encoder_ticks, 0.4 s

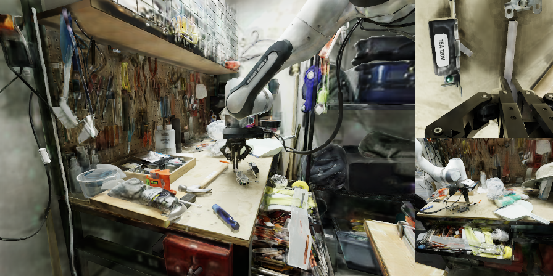R joints -27 29 4 -107 -8 141 43, 598 -266 20, 3 -7 -100, 88 48 -1, 8. Camera 321 485 291, 47 -86 -19, -88 -47 -2
1743,2374,2090,829,1962,3648,2532,8

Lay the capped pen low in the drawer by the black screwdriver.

1731,2285,2088,807,1992,3577,2542,0
